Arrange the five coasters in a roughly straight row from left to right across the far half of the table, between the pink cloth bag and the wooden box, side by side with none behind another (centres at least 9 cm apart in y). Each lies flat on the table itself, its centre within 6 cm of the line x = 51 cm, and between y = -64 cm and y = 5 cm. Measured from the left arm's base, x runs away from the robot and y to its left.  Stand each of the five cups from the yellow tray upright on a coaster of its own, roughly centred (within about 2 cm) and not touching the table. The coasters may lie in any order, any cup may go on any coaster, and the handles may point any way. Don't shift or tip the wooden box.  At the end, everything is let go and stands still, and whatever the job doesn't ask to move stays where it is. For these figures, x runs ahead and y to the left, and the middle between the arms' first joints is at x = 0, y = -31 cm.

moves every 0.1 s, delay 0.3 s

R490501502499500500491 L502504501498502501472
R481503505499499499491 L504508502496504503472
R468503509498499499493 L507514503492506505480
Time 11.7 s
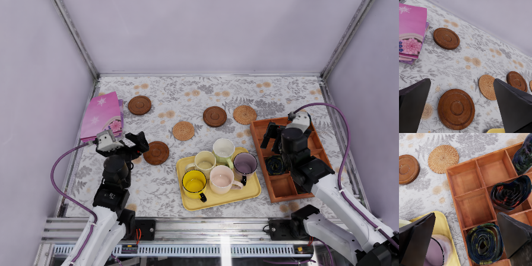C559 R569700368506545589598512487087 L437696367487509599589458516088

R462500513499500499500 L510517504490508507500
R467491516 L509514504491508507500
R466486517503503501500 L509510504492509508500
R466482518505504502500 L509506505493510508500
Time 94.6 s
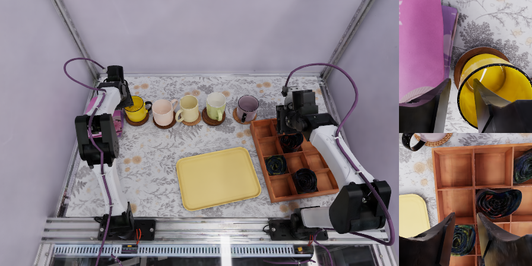C559 R576704381493578562599499512032 L416725422480583552594501534031

L499492494
L500484495
L500472495
L500460497
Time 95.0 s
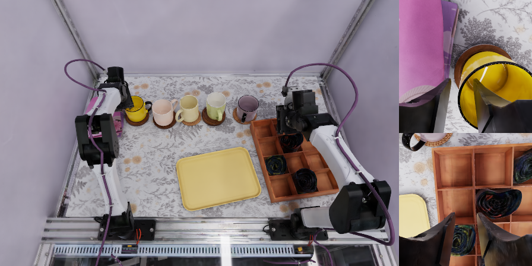C559 R576704381493578562599499512032 L416727421480584550594502534031

L497450492503501501500
L496446484503501501500
L493452470
L490461462
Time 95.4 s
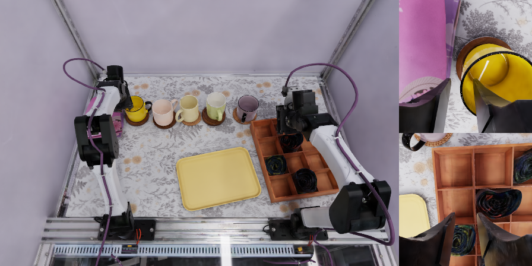C559 R576704381493578562599499512032 L416723419481586548594503534031

L488474459
L487485456497501500500
L489491460497502500500
L491493464497503500500
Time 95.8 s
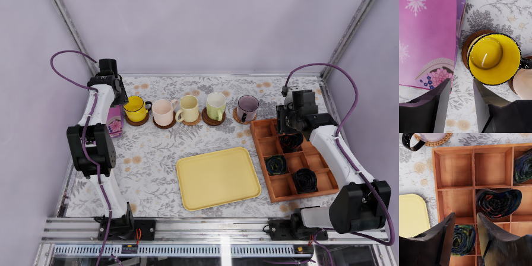C559 R576704381493578562599499512032 L415707410479583552594502535031

L492493471498503500500
L494494481499503500500
L495497485498503499500
L496499486498503499500
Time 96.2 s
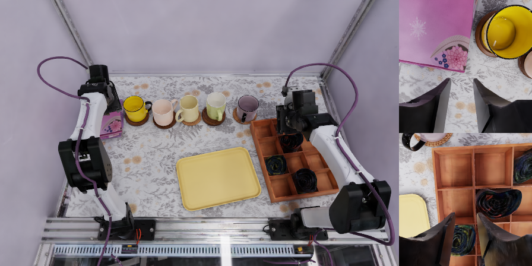C559 R576704381493578562599499512032 L412704400478583551593503536031

L496500486498503499500
L496499485498503500500
L497497487
L497497489
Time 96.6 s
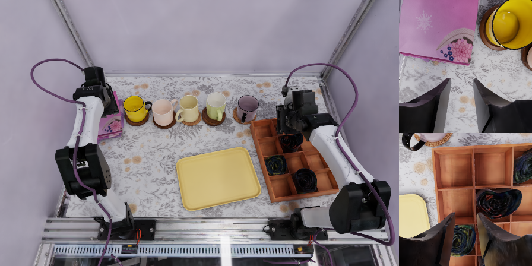C559 R576704381493578562599499512032 L411702395479583551594502535031

L496499489
L496500490
L496501492
L498502495
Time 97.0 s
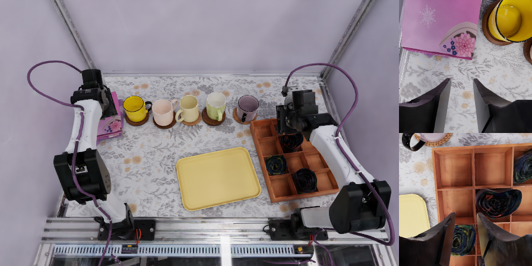C559 R576704381493578562599499512032 L411700392478583551594503535031

L498502497
L498503497
L498503497
L498503497
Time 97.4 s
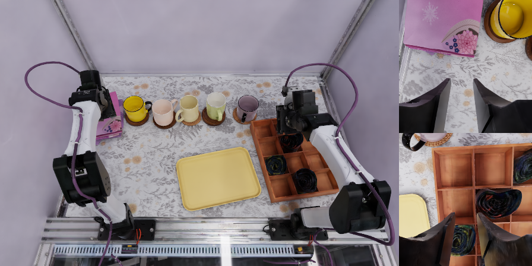C559 R576704381493578562599499512032 L410700391478583551594503535031

L498502497
L500501499
hold
hold
hold
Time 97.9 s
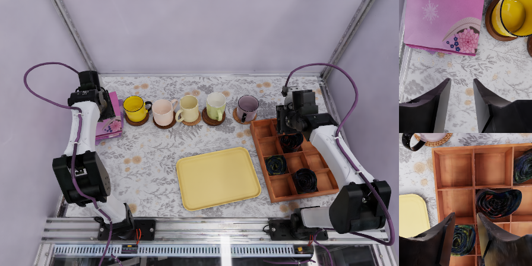C559 R576704381493578562599499512032 L410700390479584550594503533031

hold
hold
hold
hold
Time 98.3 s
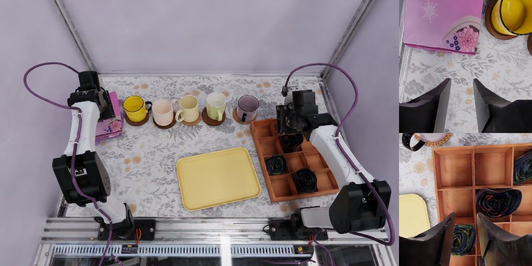C559 R576704381493578562599499512032 L410700390480584550594503533031

hold
hold
hold
hold
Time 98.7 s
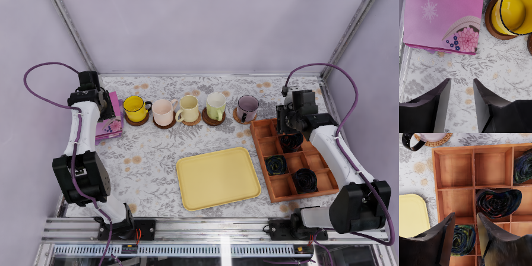C559 R576704381493578562599499512032 L410700390480584550594503533031

hold
hold
hold
hold
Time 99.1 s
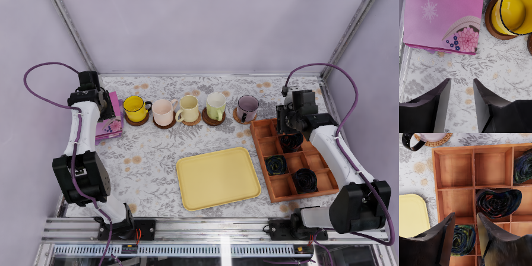C559 R576704381493578562599499512032 L410700390480584550594503533031

done
